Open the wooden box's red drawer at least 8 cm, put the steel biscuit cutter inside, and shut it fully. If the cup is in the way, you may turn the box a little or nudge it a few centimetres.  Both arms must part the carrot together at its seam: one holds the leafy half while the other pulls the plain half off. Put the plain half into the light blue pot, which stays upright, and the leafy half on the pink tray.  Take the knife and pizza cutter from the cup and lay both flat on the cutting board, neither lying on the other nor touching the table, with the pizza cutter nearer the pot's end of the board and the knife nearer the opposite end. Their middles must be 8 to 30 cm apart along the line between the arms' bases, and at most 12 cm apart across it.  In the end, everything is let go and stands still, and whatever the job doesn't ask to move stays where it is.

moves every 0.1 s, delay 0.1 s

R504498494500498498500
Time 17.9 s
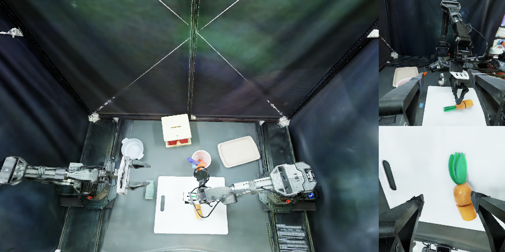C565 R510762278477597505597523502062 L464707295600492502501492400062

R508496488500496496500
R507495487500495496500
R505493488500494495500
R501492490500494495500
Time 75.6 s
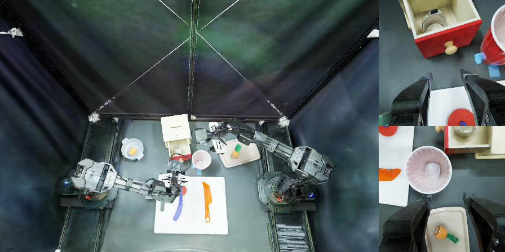C565 R528734333464593495479498598040 L490758312505572570599504488032

L492516527500496500480
L492514531500496500500
L493509531
L494506531
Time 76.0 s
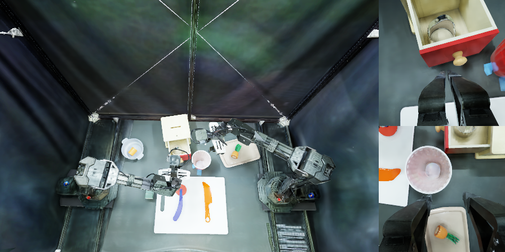C565 R528734333464593495479498598040 L488762320502572570600504492002

L494503531
L494501533
L492500537
L492498542
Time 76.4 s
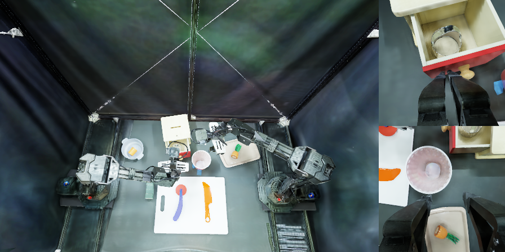C565 R528734333464593495479498598040 L486765330501572570600505493002

L494496530
L494495528
L496495529
L496495529
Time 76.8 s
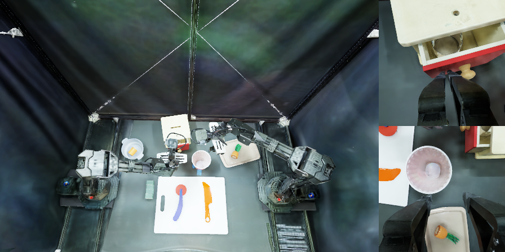C565 R528734333464593495479498598040 L484765341501572570600505493002

L495495528
L495496522
L497495520
L498495514
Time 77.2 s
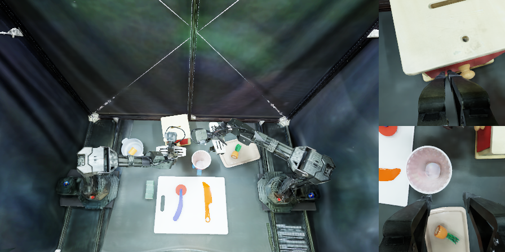C565 R528734333464593495479498598040 L483765349501572569600505493002

L498495508
L499495505
L499495505
L500491496
L501487487
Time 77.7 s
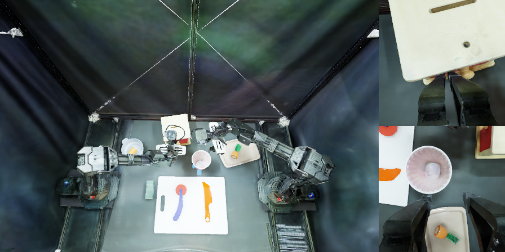C565 R528734333464593495479498598040 L482765351502572569600505493002

L504477476
L508470468
L511460467500502499538
L510452472500501498538
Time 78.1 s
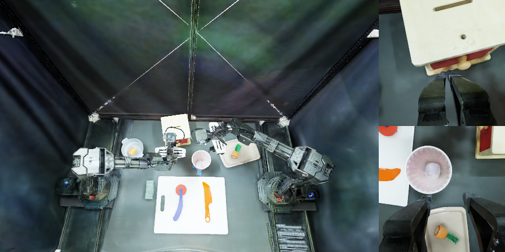C565 R528734333464593495479498598040 L482758344500572570600506494009

L509454479500500497524
L507460483499500497505
L506475488
L506486492
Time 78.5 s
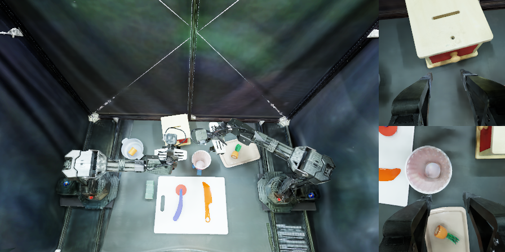C565 R528734333464593495479498598040 L483745338500572570600506494039

L506493495
L506494496
L506494496
L504496497
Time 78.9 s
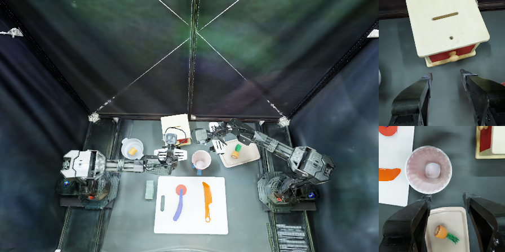C565 R528734333464593495479498598040 L484744337500572569600505494039

L502497498
hold
hold
hold
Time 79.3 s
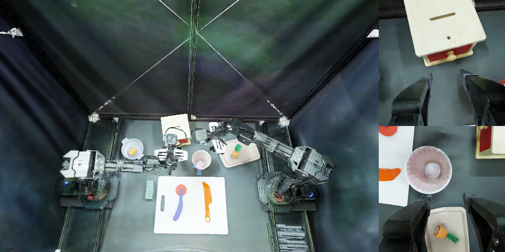C565 R528734333464593495479498598040 L485743336502572569600504494039

hold
hold
hold
hold
